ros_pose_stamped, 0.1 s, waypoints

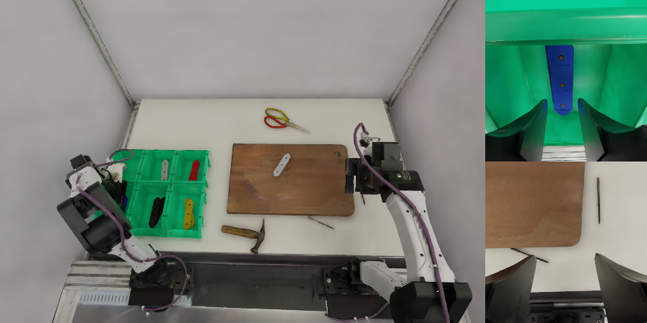R 250 -306 176, 55 -1 -83, -1 -100 0, 70. L 215 492 45, 18 1 -98, -1 -100 -2, 36. Camera -153 13 975, 52 4 -85, 3 -100 -3
right_pose: {position: {x: 0.2499, y: -0.3065, z: 0.1756}, orientation: {x: 0.957, y: -0.005, z: 0.289, w: 0.003}}
right_gripper: {position: 0.0698}
left_pose: {position: {x: 0.2145, y: 0.4918, z: 0.0455}, orientation: {x: -0.996, y: 0.008, z: -0.090, w: 0.008}}
left_gripper: {position: 0.0359}

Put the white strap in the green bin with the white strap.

right_pose: {position: {x: 0.2497, y: -0.3064, z: 0.1756}, orientation: {x: 0.958, y: 0.000, z: 0.287, w: 0.003}}
right_gripper: {position: 0.0696}
left_pose: {position: {x: 0.2136, y: 0.4879, z: 0.0390}, orientation: {x: -0.997, y: 0.008, z: -0.082, w: 0.001}}
left_gripper: {position: 0.0357}
